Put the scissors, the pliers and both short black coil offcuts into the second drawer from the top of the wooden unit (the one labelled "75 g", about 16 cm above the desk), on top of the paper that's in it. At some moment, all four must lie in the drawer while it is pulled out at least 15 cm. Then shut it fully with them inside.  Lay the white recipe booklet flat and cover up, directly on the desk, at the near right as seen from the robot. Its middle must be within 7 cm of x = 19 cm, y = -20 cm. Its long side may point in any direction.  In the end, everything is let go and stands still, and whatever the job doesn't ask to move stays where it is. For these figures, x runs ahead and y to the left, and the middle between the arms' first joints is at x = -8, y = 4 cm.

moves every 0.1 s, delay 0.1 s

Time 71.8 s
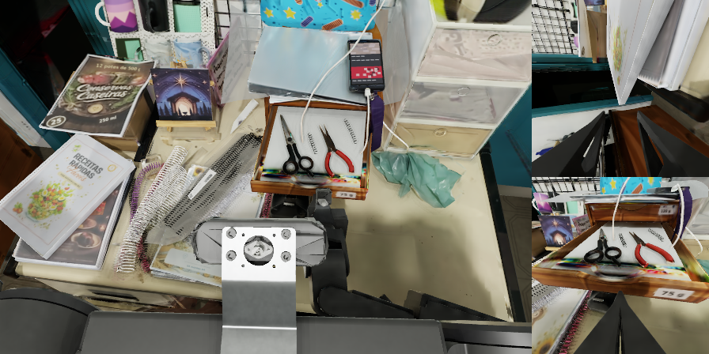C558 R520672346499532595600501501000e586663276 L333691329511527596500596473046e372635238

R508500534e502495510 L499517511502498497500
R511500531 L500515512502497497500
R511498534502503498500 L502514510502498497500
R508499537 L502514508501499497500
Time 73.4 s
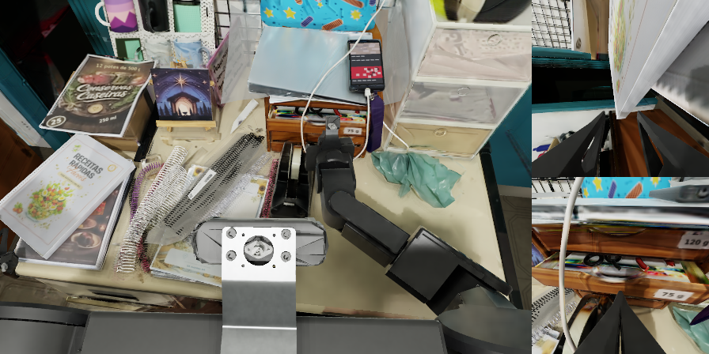C558 R528672387499531595600501501000e584656294 L332696344510521597505598479046e375641257

R506498517 L506508505501500498500
R506498516 L506507506
R506498514 L505508505
R506498511 L506509501
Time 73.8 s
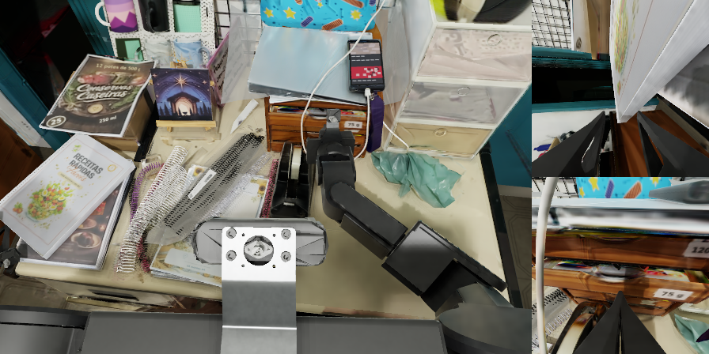C558 R529672392499531595600500501000e583656295 L332697347510520598505598480046e375641260

R505498511 L507508503
R505498512 L507507506
R506497513 L507506509
R505498511 L506507506
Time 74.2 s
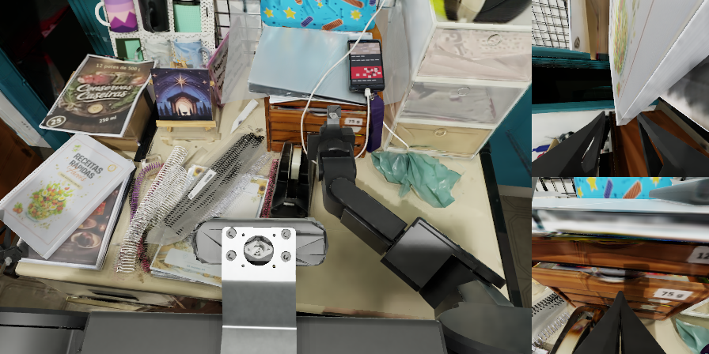C558 R530672394499531595600500501000e583655296 L333697348510520597505598479046e375641262

R505498508 L506508502
R505498506 L507507500
R504498505 L507507500
R504498505 L507507499
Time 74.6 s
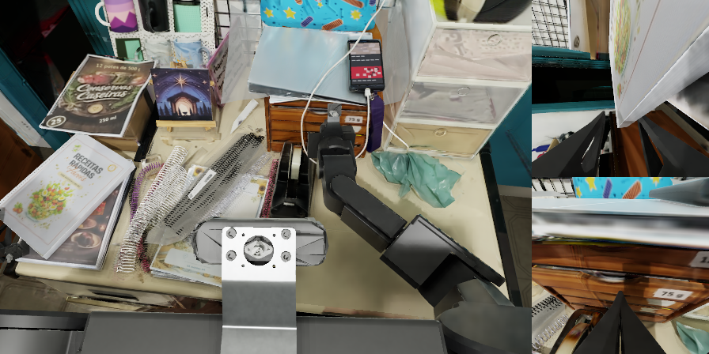C558 R530672395499531595600500501000e582655297 L333697349510520598505598480046e376641263

R504497505 L507507499
R503498504 L506506500
R502498502 L503503499
R502499501
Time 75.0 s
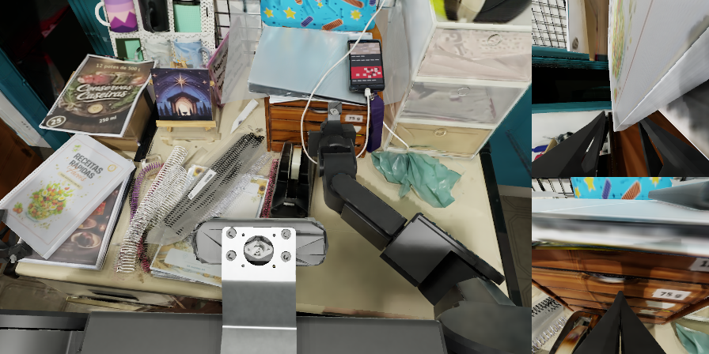C558 R531672396500531595600500500000e582654298 L334698349510520597506598479046e376642264

hold
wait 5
R499496489 L500500499501500500460
R497493479 L500500499501500500460
R497486465 L499501499500499499468
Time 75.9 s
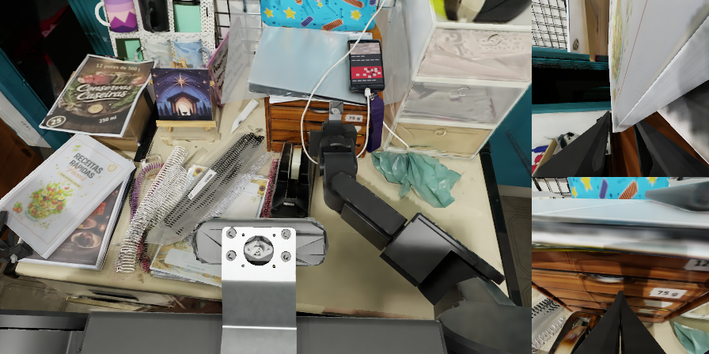C558 R531670396502531595600500498000e583654297 L335698350510519598506598480028e376642264

R501489454498498500500 L499499500500499499478
R518484455496498499500 L500499500500500500478
R530475461495498499500 L499498500500500500478
R541467467496499499500 L498499492501499501490
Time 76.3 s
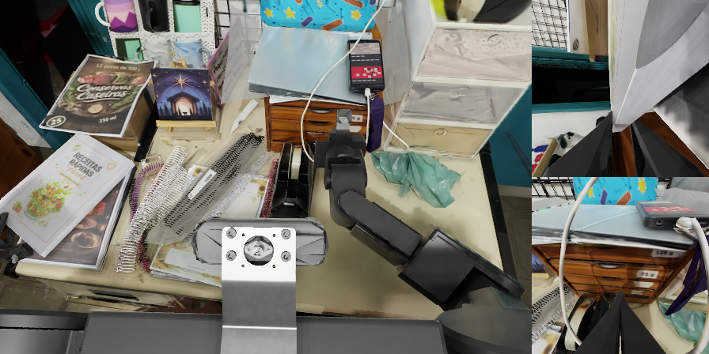C558 R535664382502536593600500498000e591653292 L335698349510519598506598480023e377643263

R542466468496500500500e544480476 L497500485503498503490
R542467468495500500500e542479474 L496503477503497504490
R542468467495500500500 L495507471501496502480
R542469469495500500500 L496507467500495502480
